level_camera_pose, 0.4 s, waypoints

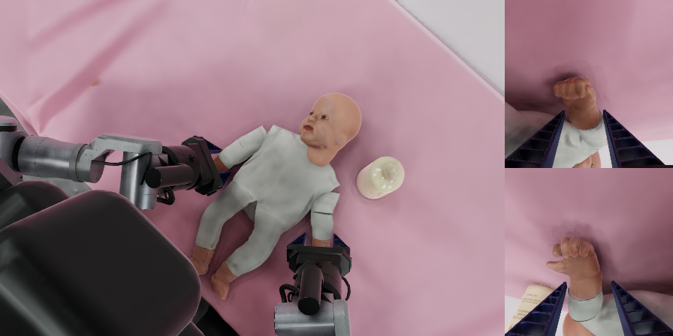R 145 1109 54, 17 87 47, -99 16 5, 60. L -65 1111 219, 42 88 21, -40 -3 92, 52. Camera 1136, 0 98 18, 100 0 0
R536777263517587547401516505060 L484778305542588521460497592052

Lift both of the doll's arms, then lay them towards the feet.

R540760259516587547401517502060 L478757313545588513477497597052
